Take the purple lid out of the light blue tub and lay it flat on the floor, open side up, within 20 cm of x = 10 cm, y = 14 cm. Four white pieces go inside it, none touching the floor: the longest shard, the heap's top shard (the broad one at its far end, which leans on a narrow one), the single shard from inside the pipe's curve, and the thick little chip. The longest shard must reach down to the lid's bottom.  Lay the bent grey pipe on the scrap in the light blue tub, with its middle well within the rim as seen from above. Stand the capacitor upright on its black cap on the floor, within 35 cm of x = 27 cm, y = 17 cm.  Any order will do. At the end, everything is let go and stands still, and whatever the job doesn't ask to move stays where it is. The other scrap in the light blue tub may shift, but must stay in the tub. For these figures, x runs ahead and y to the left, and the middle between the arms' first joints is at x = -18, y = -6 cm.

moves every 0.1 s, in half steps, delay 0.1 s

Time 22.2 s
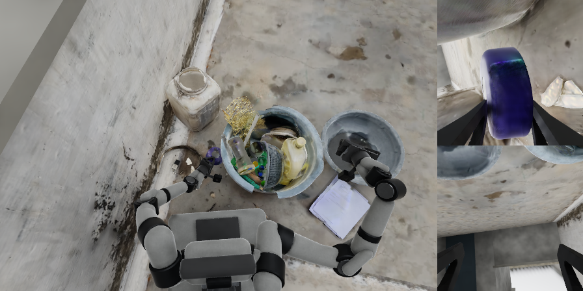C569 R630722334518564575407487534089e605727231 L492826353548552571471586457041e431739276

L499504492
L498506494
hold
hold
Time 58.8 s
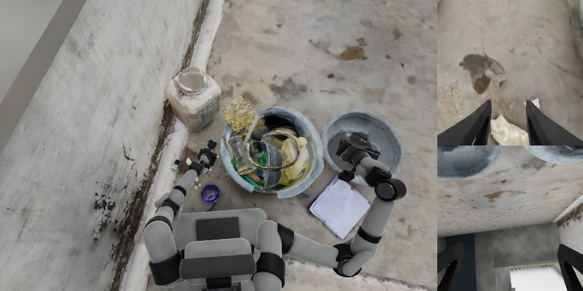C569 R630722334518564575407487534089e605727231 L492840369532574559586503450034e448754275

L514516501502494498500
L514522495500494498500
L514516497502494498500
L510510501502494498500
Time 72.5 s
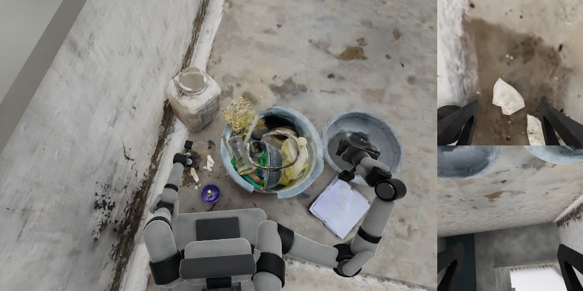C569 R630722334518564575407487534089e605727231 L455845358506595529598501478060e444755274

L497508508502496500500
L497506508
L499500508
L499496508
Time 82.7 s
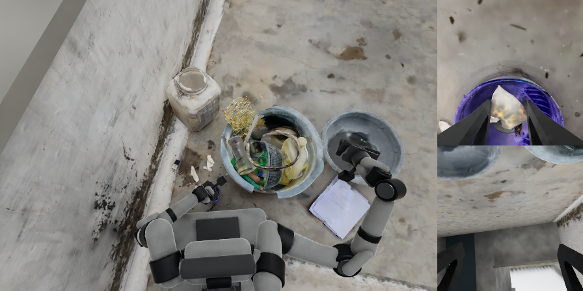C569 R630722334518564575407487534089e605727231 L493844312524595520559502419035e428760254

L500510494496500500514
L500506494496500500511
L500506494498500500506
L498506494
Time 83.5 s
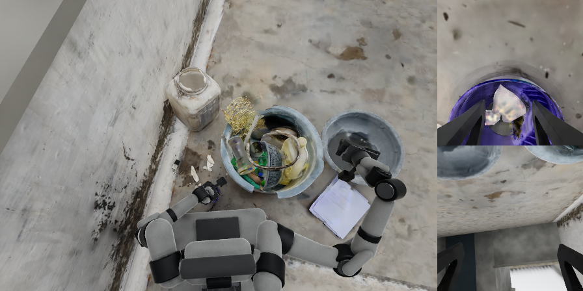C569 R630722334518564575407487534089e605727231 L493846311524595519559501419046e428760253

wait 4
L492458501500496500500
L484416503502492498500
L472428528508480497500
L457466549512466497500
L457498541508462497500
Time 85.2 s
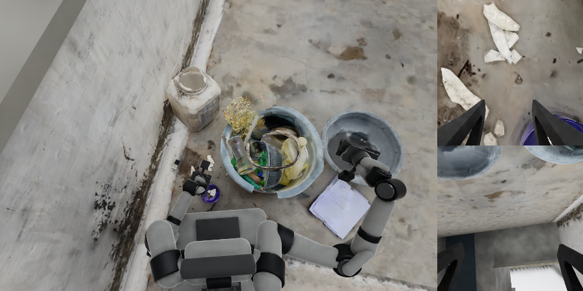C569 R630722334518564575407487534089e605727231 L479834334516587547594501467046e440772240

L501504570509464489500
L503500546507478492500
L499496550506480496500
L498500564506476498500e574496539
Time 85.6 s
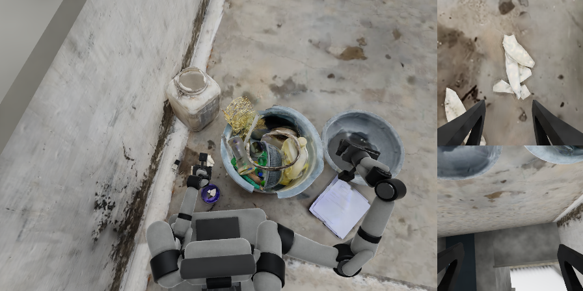C569 R630722334518564575407487534089e605727231 L480835344512584553599495485046e455775243

L503498574508474499500e585490546
L521490578509478493500
L519500571506478494500
L505496569506478498500
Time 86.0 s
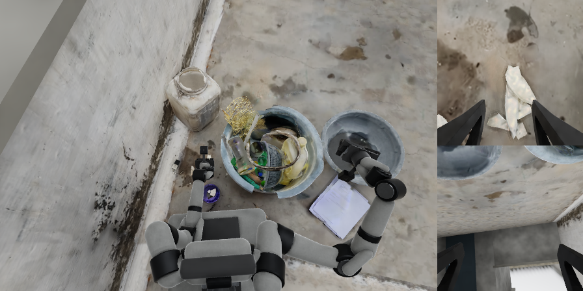C569 R630722334518564575407487534089e605727231 L483837357505582558600493501046e468773251

L506492553504486498500e551472544
L500506532504488498500e546478527
L503522516504488496500
L504534500500490498500
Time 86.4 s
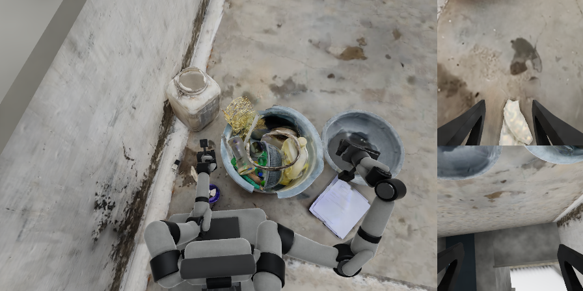C569 R630722334518564575407487534089e605727231 L484837367500579561599492511046e477768260

L492528501500490500500
L489514509502490500500
L493504514504492500500e517486515
L491506509502494502500e517488511
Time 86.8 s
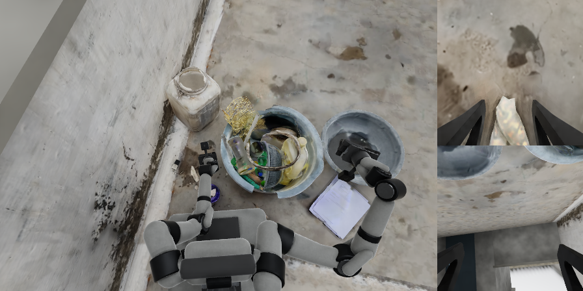C569 R630722334518564575407487534089e605727231 L484843366498579561598490516046e479766263

L498510506502494500500
L500514502
L494512502500496500500
L492502505
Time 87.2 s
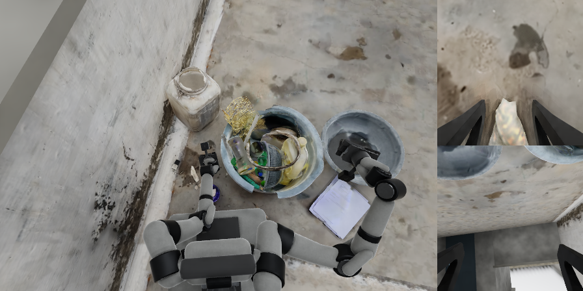C569 R630722334518564575407487534089e605727231 L485846367497579562598489519046e480764265

L492496505
L492498503
L492500501
L492500501
L492500501
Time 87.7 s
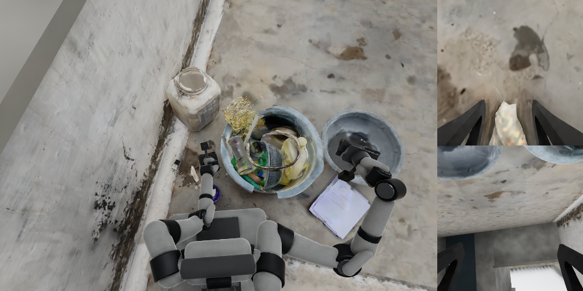C569 R630722334518564575407487534089e605727231 L484846367497578562598489519046e480764266

L494498502
L496498502
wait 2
L498504500
L500508498
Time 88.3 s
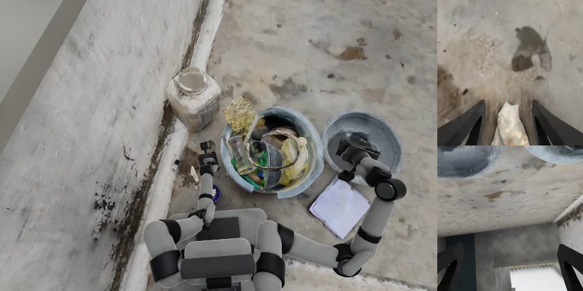C569 R630722334518564575407487534089e605727231 L484846367496578562597489519046e480764266

L502512496
L504514494
L502512496
L502508496
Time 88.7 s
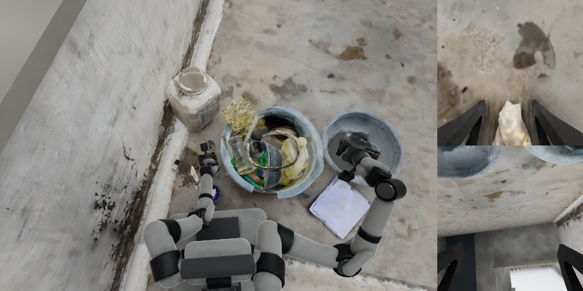C569 R630722334518564575407487534089e605727231 L484848367496578562597489520046e480763267

L500504498
L500504498
L500504498500498500495
L500504498500498500495
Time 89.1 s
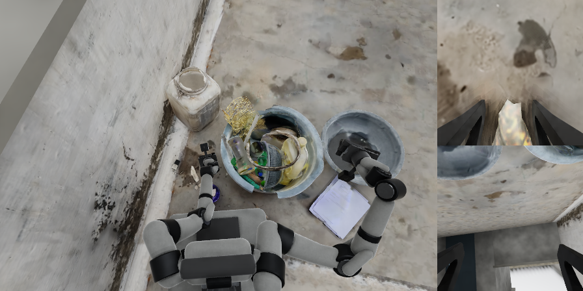C569 R630722334518564575407487534089e605727231 L484849367496578562597489520045e480763267

L500504496500500500495
L502502496500500500495
L500500498500500500495
L502502498500500500495
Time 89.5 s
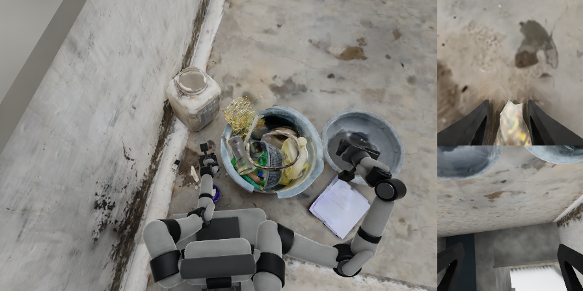C569 R630722334518564575407487534089e605727231 L483849367495578563597489521036e480763267

L502502498500500500495
L502500500500500500495
L502500500500500500495
L502500500500500500495
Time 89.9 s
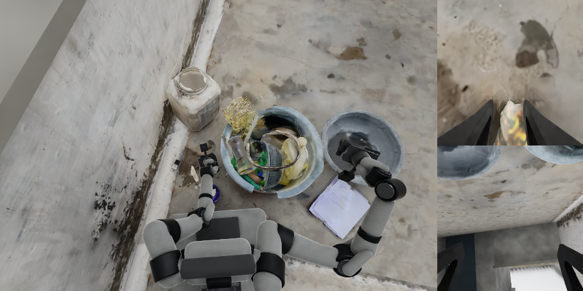C569 R630722334518564575407487534089e605727231 L483849367495578563597489521029e480763267

L500500500500500500495
L500500500500500500495
L500500500500500500495
L500500500500500500495
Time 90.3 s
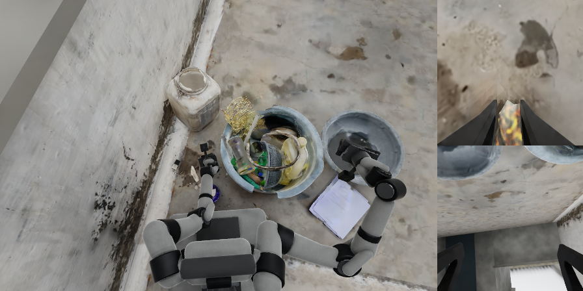C569 R630722334518564575407487534089e605727231 L483849367495578563597489521021e480763267

L500500500500500500495
L500500500500500500495
L500500500500500500495
L500502498500500500508
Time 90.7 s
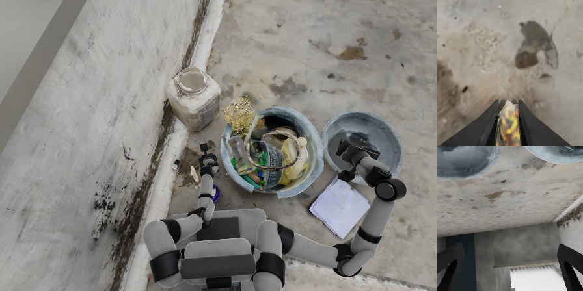C569 R630722334518564575407487534089e605727231 L483849367495578563597489521018e480763267

L500496496
L502488494
L501474486
L497460486500500500495
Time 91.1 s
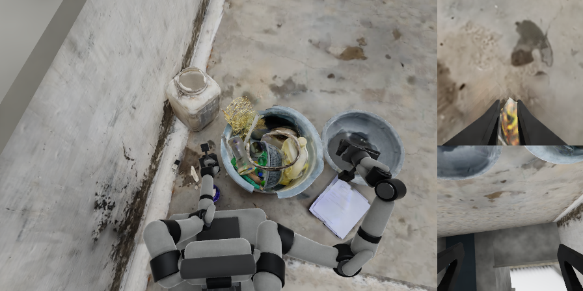C569 R630722334518564575407487534089e605727231 L485847366496578563597489520017e481764265

L493474489500498500495
L500500500500500500495
L500500500500500500495
L496496500500500500495
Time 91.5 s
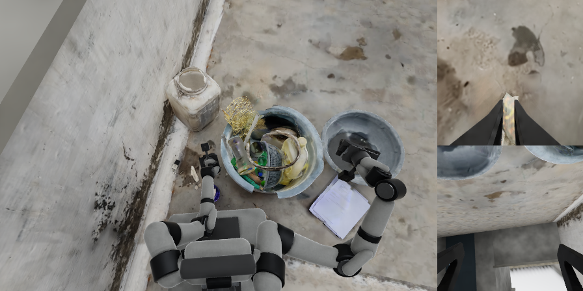C569 R630722334518564575407487534089e605727231 L485843365496578563598489519008e482767260

L492490505502498500495
L498494504
L498496504
L498494504
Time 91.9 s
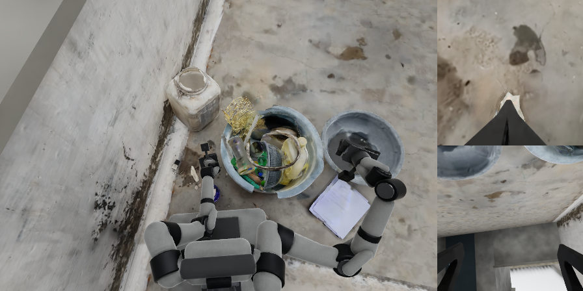C569 R630722334518564575407487534089e605727231 L485843365496578563598489519000e483767260

L502498500506494502540
L504502496512488503540
L509508491512488503538
L513512489504494502518
L511508491504494502506
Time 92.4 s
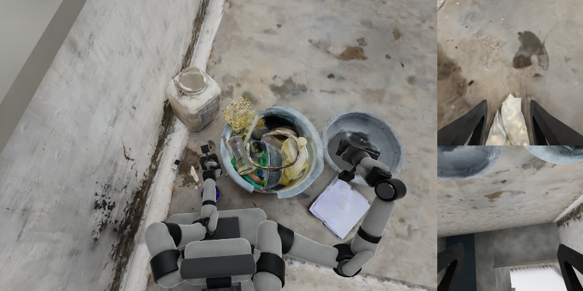C569 R630722334518564575407487534089e605727231 L485843364490573567596490525044e484767258

L508504495508492503500
L509506493510490503500
L509512487506492502500e520494495
L505508490e518494497
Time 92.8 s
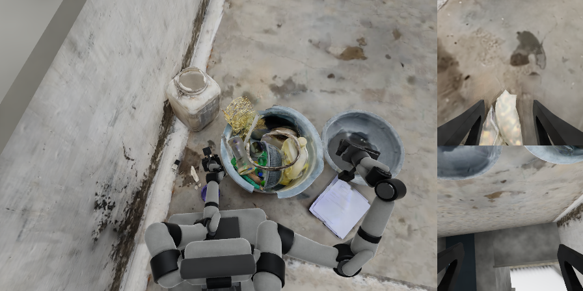C569 R630722334518564575407487534089e605727231 L487844363485569571595490530047e486767257

L502504498
hold
hold
hold
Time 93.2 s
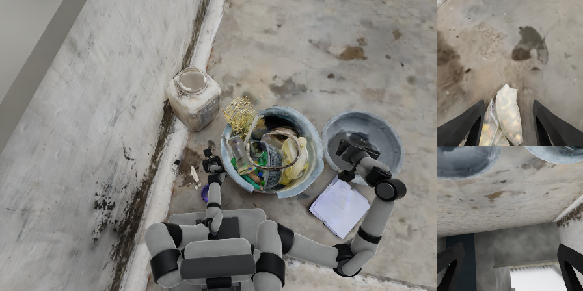C569 R630722334518564575407487534089e605727231 L487845362483569571594491532047e488767257

hold
hold
hold
L499502510494508504500
L497504520487514507500
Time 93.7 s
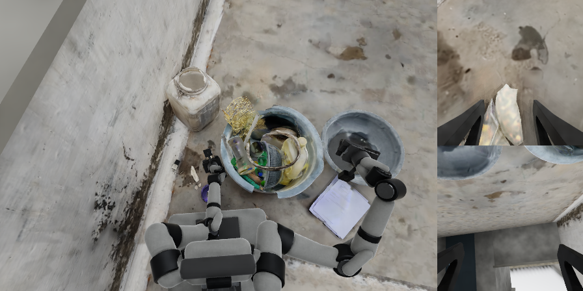C569 R630722334518564575407487534089e605727231 L487845362484569570595491531047e487766258

L494500524487516507500
L495496518494510506500
L493504508494506504500
L494510504490508505500
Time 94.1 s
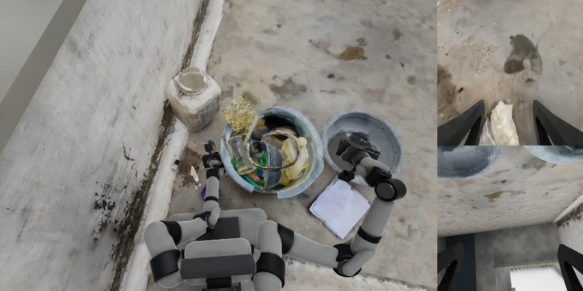C569 R630722334518564575407487534089e605727231 L487844367487572568597495523047e485764264

L494510506490510505500
L493500514494510506500
L493500514492508505500
L494506506492506503500
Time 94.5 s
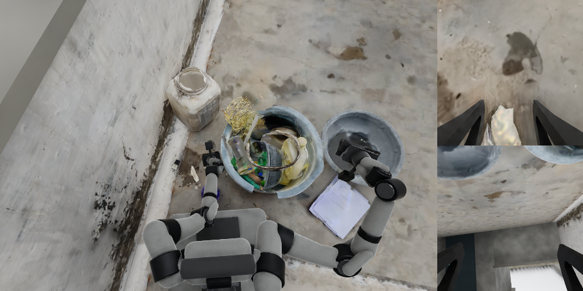C569 R630722334518564575407487534089e605727231 L487845369489576564598499518047e483761269

L496502504
hold
L494506494
L494506494
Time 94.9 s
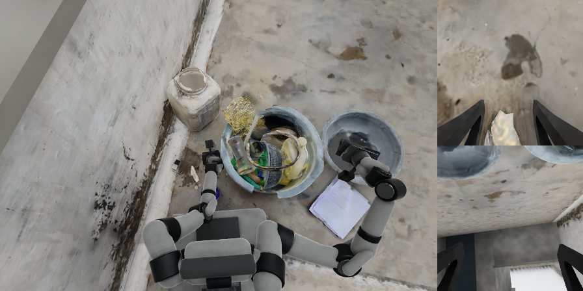C569 R630722334518564575407487534089e605727231 L487845370490577563599500516047e481759272

L496504496
L496502498
hold
hold
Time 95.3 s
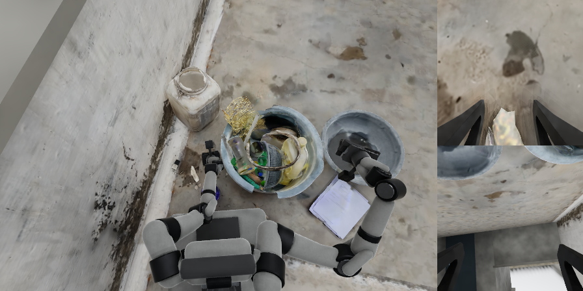C569 R630722334518564575407487534089e605727231 L486846369490577562599501515047e481759272

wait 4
L498504496
L499510492
L499514490500502500500
L499512492
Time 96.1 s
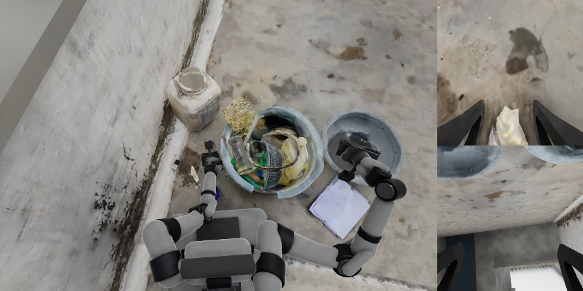C569 R630722334518564575407487534089e605727231 L485847368489578562599501516047e481760271

L500508494
L502506496
L504504498
L502504500
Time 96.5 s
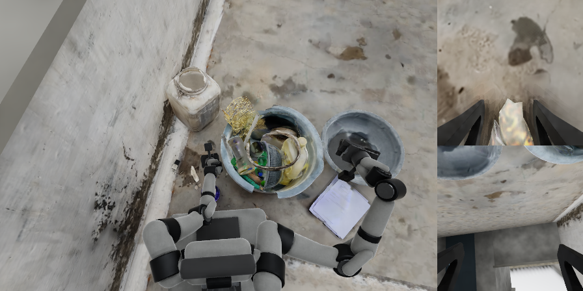C569 R630722334518564575407487534089e605727231 L485849367489578562599501515047e481760270

hold
L504504498
hold
hold
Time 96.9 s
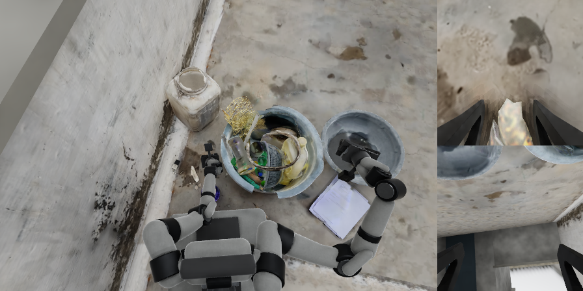C569 R630722334518564575407487534089e605727231 L485849367490578562599501515047e480760270

hold
hold
hold
L500502500
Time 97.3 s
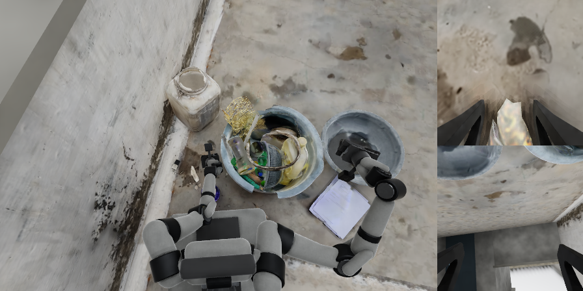C569 R630722334518564575407487534089e605727231 L485849367490577562599501515047e480760270

L502504498
L502502500500500500495
L500502500500500500495
L500502498500500500495
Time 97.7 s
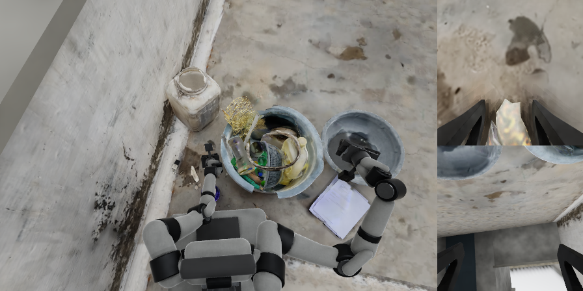C569 R630722334518564575407487534089e605727231 L486850367490577563599501515044e480760271

L500502498500500500495
L500500500500500500495
L498500500500500502495
L498500500500500502495
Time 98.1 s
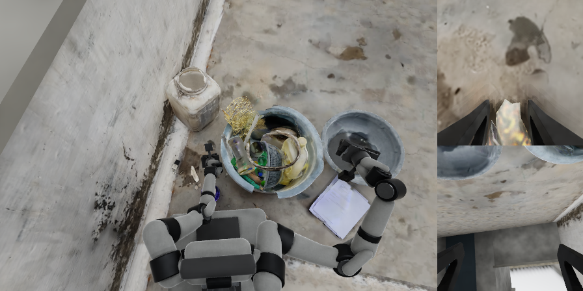C569 R630722334518564575407487534089e605727231 L486850367490577563599501514036e480760271

L500500498500500500495
L498502498500500500495
L498500498500500500495
L500500500500500500495
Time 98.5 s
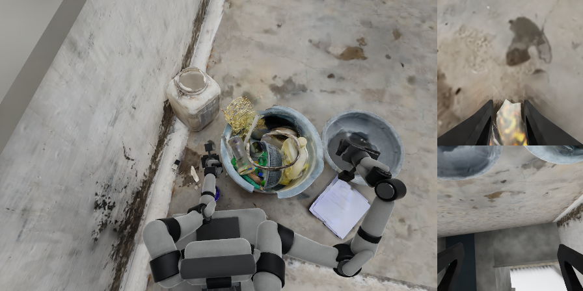C569 R630722334518564575407487534089e605727231 L485850367490577563599501515029e480760271

L500500500500500500495
L500500500500500500495
L500500500500500500495
L500500500500500500495
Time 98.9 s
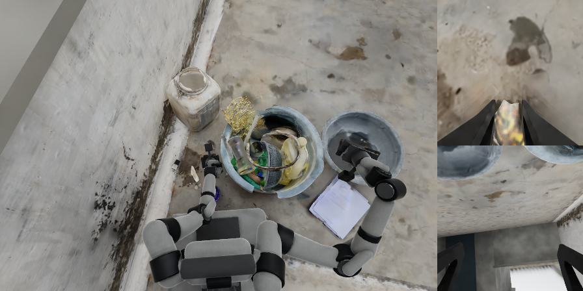C569 R630722334518564575407487534089e605727231 L485850367490577563599501514025e480760271

L500500500500500500508
hold
hold
hold
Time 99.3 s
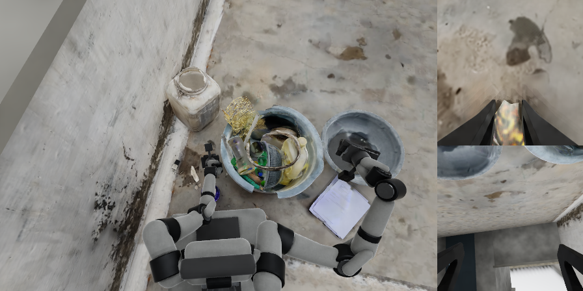C569 R630722334518564575407487534089e605727231 L485850367490577563599501514025e480760271

L500500500500500500514
L500500500500500500509
hold
hold
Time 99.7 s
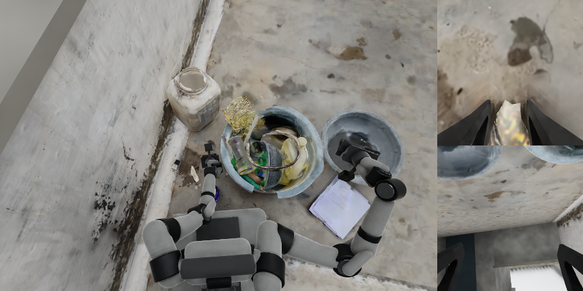C569 R630722334518564575407487534089e605727231 L485849367490577563599502515035e480760271

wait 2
L502498504500504498500
L501498508502510498500
L500500506502508500500
L494500502
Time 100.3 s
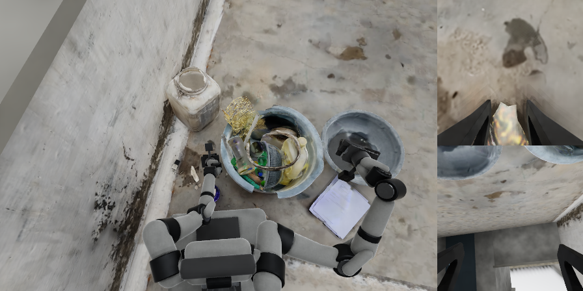C569 R630722334518564575407487534089e605727231 L486850367493577564599500511034e480760271

L496500502500500500495
L496502500500500500495
L496500502500500500495
L498502500500500500495
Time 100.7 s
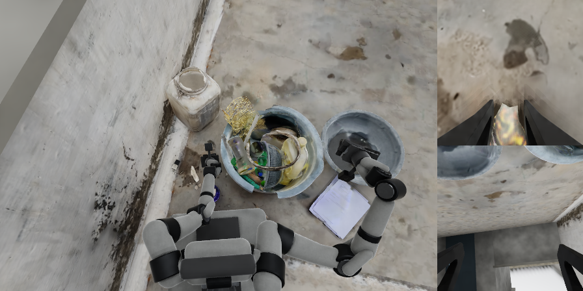C569 R630722334518564575407487534089e605727231 L485849368493577564599501510029e479761271

L500500500500500500495
L500502498500500500495
L498500500500500500495
L500498502500500500495
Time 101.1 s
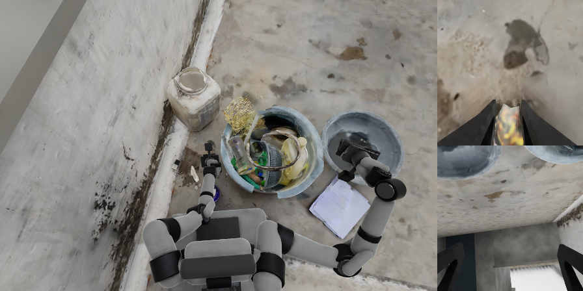C569 R630722334518564575407487534089e605727231 L485849368493577564599501510024e479760271

L500500500500500500495
L500500500500500500508
hold
hold
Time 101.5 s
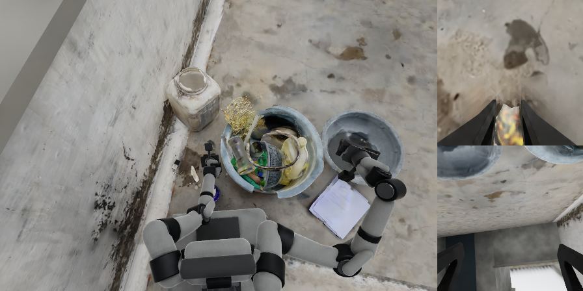C569 R630722334518564575407487534089e605727231 L485849368493577564599501510024e479760271

hold
L500496500
L500494500
L500490500
L500486500
